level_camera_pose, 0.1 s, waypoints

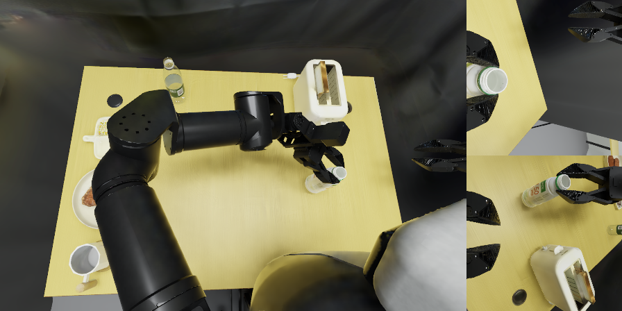R 563 613 190, -59 76 26, 41 0 91, 27. L 353 660 141, 77 50 -39, -44 -1 -90, 37. Camera 866, 7 96 28, 100 -7 0
R641653297441576526541500591027 L588665285577550461456499410037

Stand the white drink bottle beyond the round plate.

R641653298441576527541500591028 L578665284577550461456499410030
